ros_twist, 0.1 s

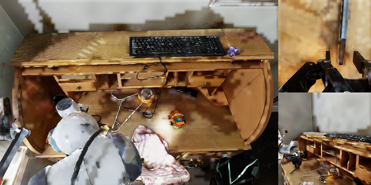R 537 350 185, 1 1 -100, -53 85 1, 45. Camera 221 21 1082, 57 1 -82, 3 -100 0

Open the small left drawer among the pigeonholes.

twist: {linear: {x: 0.057, y: 0.013, z: 0.241}, angular: {x: 0.15, y: -0.19, z: -0.15}}
gripper: {position: 0.045}
